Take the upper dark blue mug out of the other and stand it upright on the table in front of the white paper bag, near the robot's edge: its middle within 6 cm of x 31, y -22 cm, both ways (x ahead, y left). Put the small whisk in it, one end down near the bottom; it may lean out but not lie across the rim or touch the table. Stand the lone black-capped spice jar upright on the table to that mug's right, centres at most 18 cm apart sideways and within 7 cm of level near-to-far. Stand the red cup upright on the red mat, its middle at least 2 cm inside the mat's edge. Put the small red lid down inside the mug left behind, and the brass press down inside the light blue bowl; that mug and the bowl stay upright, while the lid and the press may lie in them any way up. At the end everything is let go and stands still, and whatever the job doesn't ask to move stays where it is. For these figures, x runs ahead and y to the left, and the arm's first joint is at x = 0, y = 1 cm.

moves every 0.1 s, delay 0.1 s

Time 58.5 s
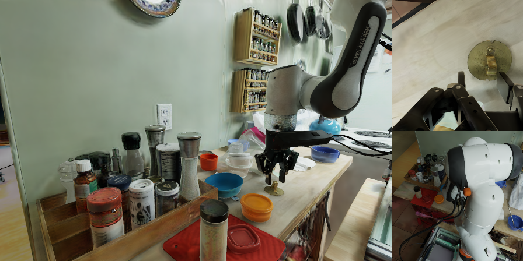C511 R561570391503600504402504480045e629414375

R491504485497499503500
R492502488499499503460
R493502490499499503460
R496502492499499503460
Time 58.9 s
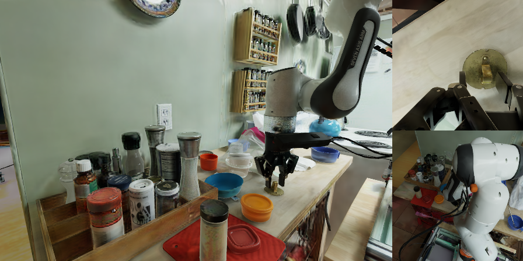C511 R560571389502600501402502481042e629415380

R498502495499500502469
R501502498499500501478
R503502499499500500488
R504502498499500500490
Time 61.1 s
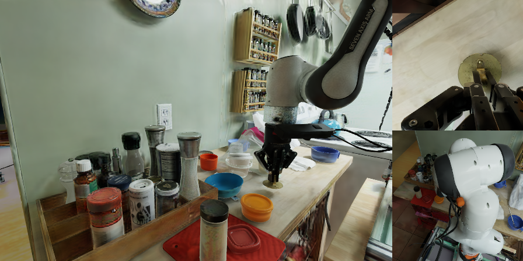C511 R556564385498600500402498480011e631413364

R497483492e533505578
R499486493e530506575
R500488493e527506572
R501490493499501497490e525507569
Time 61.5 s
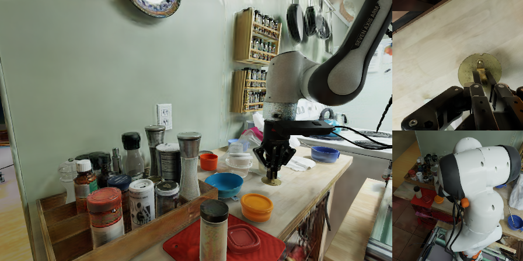C511 R555561385497600501402498480011e634412367

R502491493498501497490e523507565
R503493492498501497490e521507560
R504495491497501497490e518507554
R505497490496501497490e515507547
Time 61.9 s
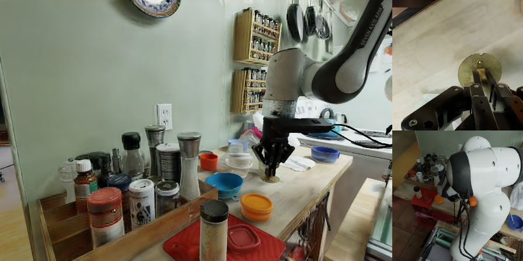C511 R553559386497600503402497480011e637412373

R506498490496501496490e512506538
R504497491496500497490
R501494493497500498490
R499493495497500498490
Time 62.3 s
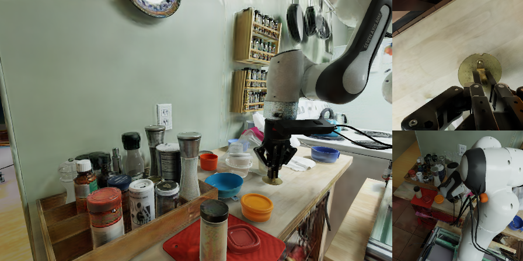C511 R555561384498600502402499480011e638413381

R499493497
R499493497
R498493498
R498494498
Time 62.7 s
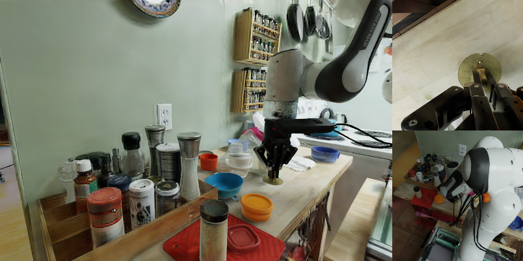C511 R555560383500600501402500480011e639414383

R499496499
hold
hold
hold
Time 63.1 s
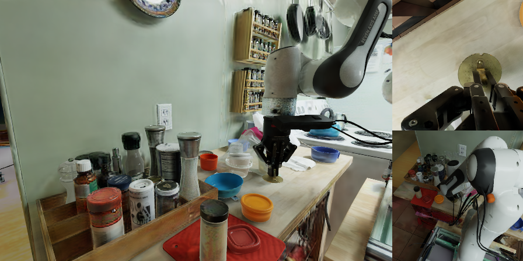C511 R555558383500600499402500480011e641414385

R501502501
R501502501
R495496498501492500490
R489491494501483500490
R482486492501476500490
R477482492500472501490
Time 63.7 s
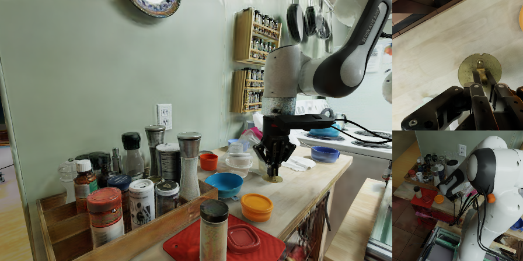C511 R553558382500600500404500473011e640414385

R475481494500471501490
R474482496500470500490
R473485499499470500490e488501496
R471487501499470500490
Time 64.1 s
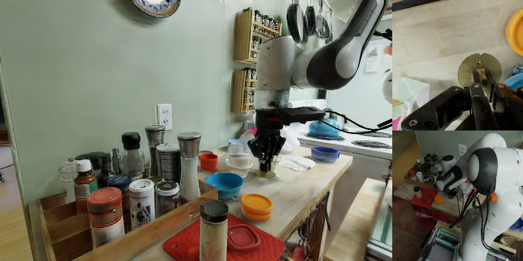C511 R546553380500600501415500448011e639415386

R470491503499470500490
R469494505500470500490
R468497506501470500490
R466499506502470500490
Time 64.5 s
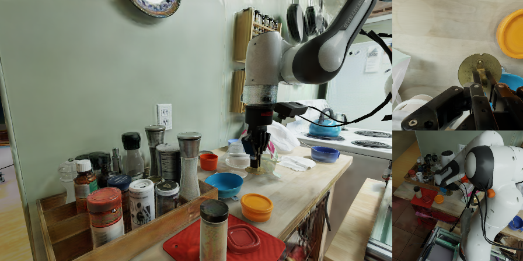C511 R540551380499600498431498428011e635415386

R465500506503470500490e472508502
R464500506502470501490
R464501506501470501490
R464504505499470501490
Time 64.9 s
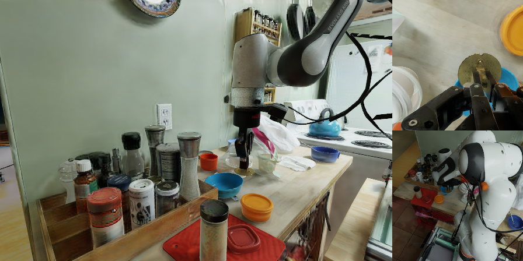C511 R532552381501600500454501411011e627417385

R465510504498470501490
R465514502497470502490e478535557
R469519500496470502490e480538558
R472521498495471502490
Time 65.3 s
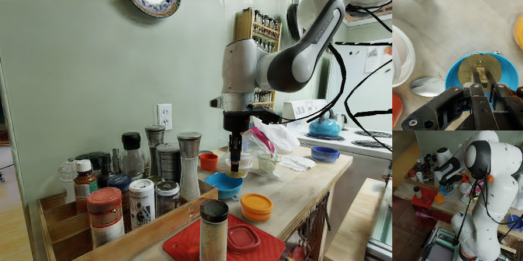C511 R525556384502600504485504401011e621423395

R476515497495479502490
R479513497496484502490
R481510497497487502490e491527530
R482506498499489503490e494525527
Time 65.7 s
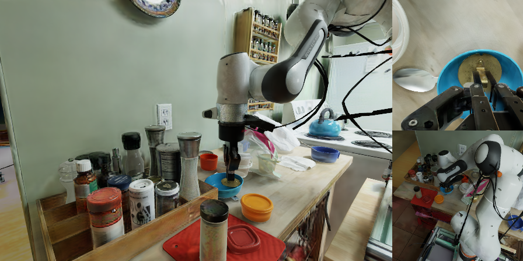C511 R523563384502600501504501400011e617431407

R483505498499492503490
R483503497498495503490
R484501498498498503490
R484499499498499504490e500518519
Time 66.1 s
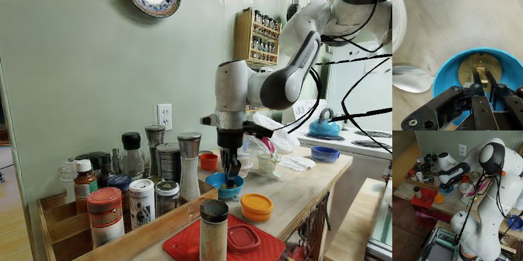C511 R522567383503600501512500401011e615437412

R485500500499499504490e500518519
R485500499499500504490
R486498498498500503490
R489498498498501503490
